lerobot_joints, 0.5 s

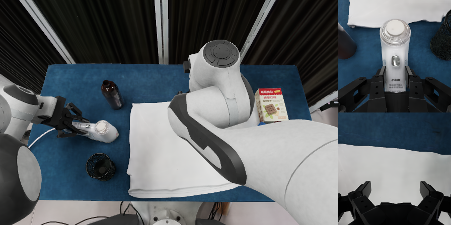R joints -2 0 21 -136 -2 144 -37, 503 -78 193, 14 3 -99, 21 -98 0, 85. L joints -16 19 42 -135 -50 118 109, 423 340 80, -3 -57 -82, -100 4 0, 32. Camera 191 -2 857, 37 2 -93, 6 -100 0
{"right_j1.pos": -2.5, "right_j2.pos": 0.0, "right_j3.pos": 21.5, "right_j4.pos": -136.1, "right_j5.pos": -1.8, "right_j6.pos": 144.2, "right_j7.pos": -36.8, "right_grip.pos": 100, "left_j1.pos": -16.1, "left_j2.pos": 18.6, "left_j3.pos": 41.6, "left_j4.pos": -134.9, "left_j5.pos": -49.6, "left_j6.pos": 117.5, "left_j7.pos": 109.5, "left_grip.pos": 37}

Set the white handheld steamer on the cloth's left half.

{"right_j1.pos": -2.2, "right_j2.pos": -0.6, "right_j3.pos": 22.3, "right_j4.pos": -136.8, "right_j5.pos": -2.9, "right_j6.pos": 142.7, "right_j7.pos": -18.5, "right_grip.pos": 49, "left_j1.pos": -20.5, "left_j2.pos": 11.8, "left_j3.pos": 43.2, "left_j4.pos": -137.6, "left_j5.pos": -46.1, "left_j6.pos": 118.9, "left_j7.pos": 103.4, "left_grip.pos": 0}
